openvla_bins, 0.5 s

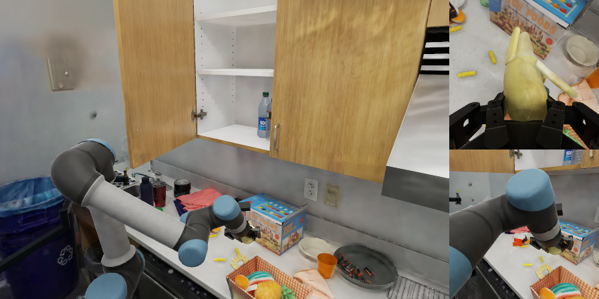R 86 344 1097, 29 58 76, 96 -14 -26, 38. Camera 873, 0 -95 -30

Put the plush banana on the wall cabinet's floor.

94 31 156 160 136 128 1
